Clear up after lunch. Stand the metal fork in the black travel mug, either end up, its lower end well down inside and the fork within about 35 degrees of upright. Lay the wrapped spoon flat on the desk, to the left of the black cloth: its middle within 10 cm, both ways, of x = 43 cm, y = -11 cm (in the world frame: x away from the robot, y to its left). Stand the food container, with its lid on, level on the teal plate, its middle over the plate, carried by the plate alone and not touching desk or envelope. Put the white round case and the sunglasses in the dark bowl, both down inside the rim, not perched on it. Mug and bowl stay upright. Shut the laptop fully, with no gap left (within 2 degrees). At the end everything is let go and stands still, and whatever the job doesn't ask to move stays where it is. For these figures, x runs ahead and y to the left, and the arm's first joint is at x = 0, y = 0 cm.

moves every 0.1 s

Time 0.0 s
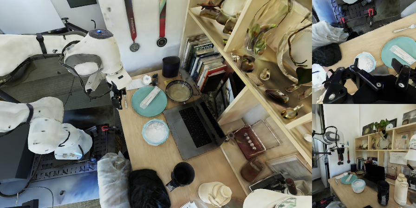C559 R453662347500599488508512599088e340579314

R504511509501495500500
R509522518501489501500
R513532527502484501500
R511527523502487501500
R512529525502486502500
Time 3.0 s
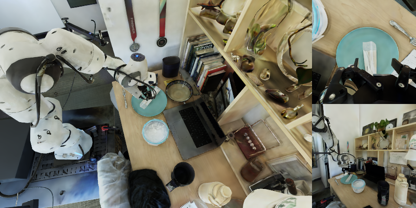C559 R473717391499600499426500568088e404577332

R512508512501493499500
R511507512501493499500
R510506511501494499500
R510506511501494499500
R509504509501495499500
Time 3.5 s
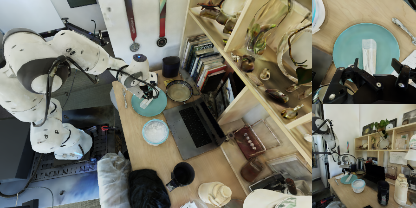C559 R474720394498600499423499564088e408579333

R509502508501496498500
R508500506501497498500
R507499505501497498500
R507498505500497498500
R507498504500497498500
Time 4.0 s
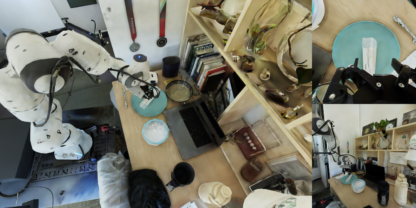C559 R475720395499600500422499563088e409579334

R505499504
R504500502
R502501501
hold
hold
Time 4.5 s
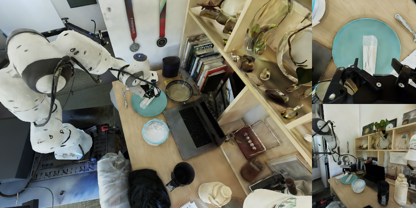C559 R476720396500600500421500561088e410580334

hold
hold
hold
R501514499500500500484
R501529498500500500484
R500531499500500501486
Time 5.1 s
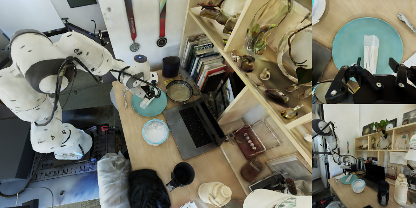C559 R477724395501600500420501560075e412581335

R499535499500501501495
R500533500
R501529502
R501520503
R500516503500503500500
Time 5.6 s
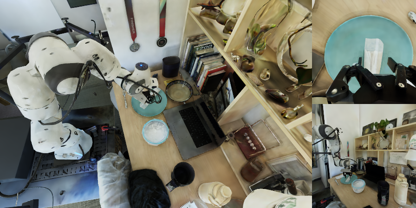C559 R476735395500600500419500559072e419586338

R501513503500503500500
R500512502500503500500
R500511502500504500500
R500509502500504500500
R500508502500504499500
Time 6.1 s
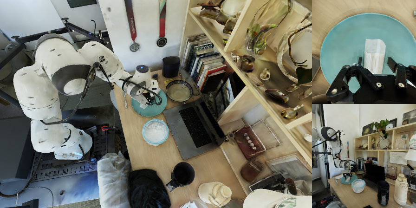C559 R476739395499600500419499558072e422588339

R500508503500504499500
R500509502500504500500
R500507502500503500500
R500505502500503500500
R500502502500503500500
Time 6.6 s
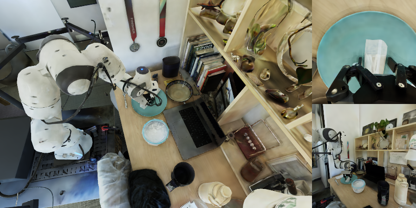C559 R476742395499600500419499558072e423590340

R500501502500504499500
R500500502500504499500
R500500502500504499460
R499500501500503500460
R499500500500502500460
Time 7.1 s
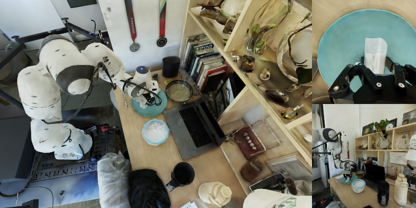C559 R477741396501600500420500560056e423590341

R497502499500501501460
R497503497500501501460
R497503497500501501460
R497503497500501501460
R497503497
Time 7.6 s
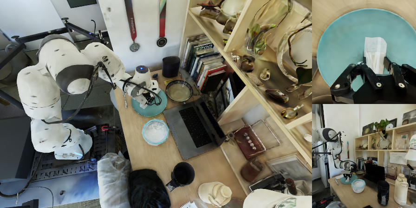C559 R477741396501600500421500561052e423589340

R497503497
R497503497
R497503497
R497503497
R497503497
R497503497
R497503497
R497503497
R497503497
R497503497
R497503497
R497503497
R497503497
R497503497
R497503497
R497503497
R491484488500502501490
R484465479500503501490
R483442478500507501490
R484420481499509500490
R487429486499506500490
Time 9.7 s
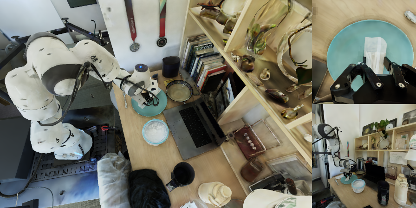C559 R476734393500600501426499567052e418585336

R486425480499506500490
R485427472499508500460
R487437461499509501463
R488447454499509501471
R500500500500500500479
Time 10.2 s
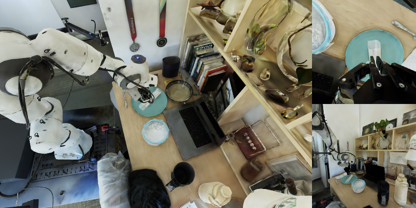C559 R476712384501600500436501577008e400575329

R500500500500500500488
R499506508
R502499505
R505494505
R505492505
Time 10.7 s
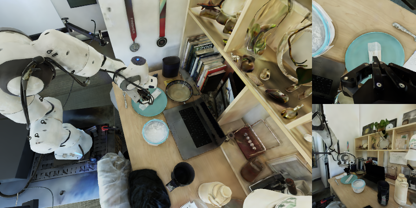C559 R474715383499600499436500577000e401575329

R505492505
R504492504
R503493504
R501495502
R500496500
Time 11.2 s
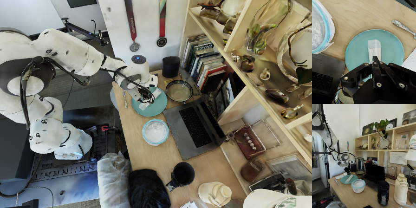C559 R476713385500600500435500576000e401575329

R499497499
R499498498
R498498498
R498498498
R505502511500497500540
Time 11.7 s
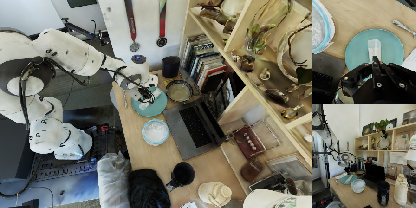C559 R476713385501600500435500576000e401575329

R513507523500495500540
R519511533500493500540
R519514532500494501540
R518518532500495502540
R516519530499496503540
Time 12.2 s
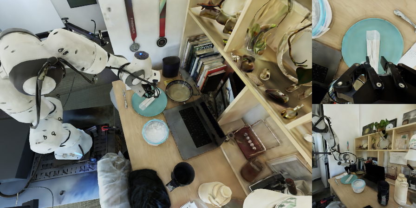C559 R481713394503600502430501572041e406578331

R514518527499496502540
R512516524499496502540
R510514520498497502534
R508513517498498502526
R507512515498498502517
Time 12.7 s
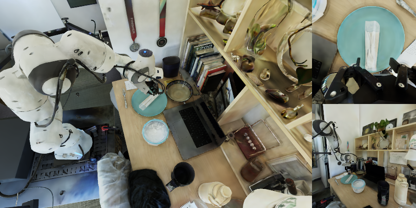C559 R485716400502600502427500569084e413581334

R506512513498498502508
R506512512498498502500
R505512512
R504511510
R503511507
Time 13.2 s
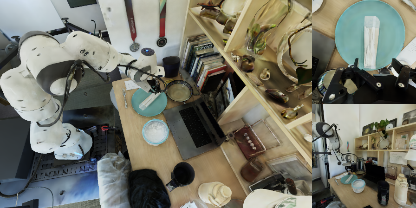C559 R487717404502600502426500568089e416583336

R501510505
R501509503
R500509503
R500509503
R500508502
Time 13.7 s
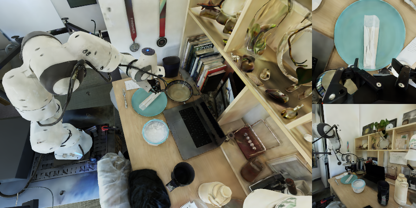C559 R487718404501600501426500567089e417584336

R501506502
R501503500
hold
hold
hold
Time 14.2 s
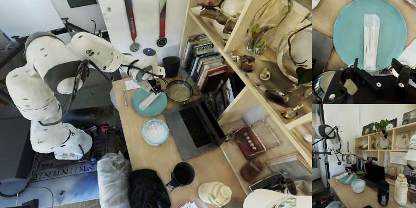C559 R487719405500600500426500567089e418585337

hold
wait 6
R498514498500500500484
R497529497500500500484
R497531497501500500486
R498538499502501499495
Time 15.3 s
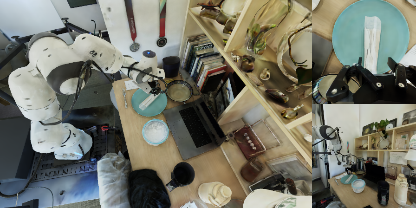C559 R486724403499600499426501567072e420586338

R500539502
R500537502502501498500
R500528504
R501524505503501499500
R502520505503501499500
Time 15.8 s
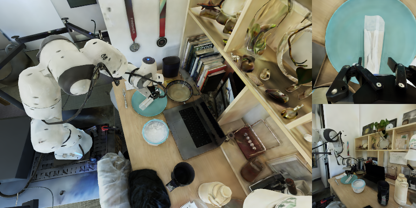C559 R485734402499600498426501568072e424590341

R504519505503500498500
R504519505503500498500
R504516506503500498500
R504516506503501499500
R504515506503501499500
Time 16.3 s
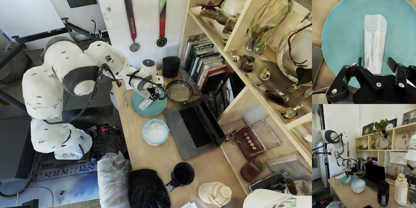C559 R485737402499600498426501568072e426592341

R505516506503501498500
R505515507503500498500
R505512507503500498500
R505510507
R506507507
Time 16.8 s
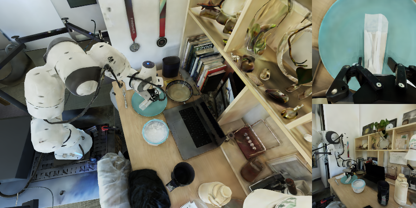C559 R485740402499600499426501568072e427593342

R506507506
R505507506502501499460
R504507505502501499460
R503505504501500499460
R502503503501500500460
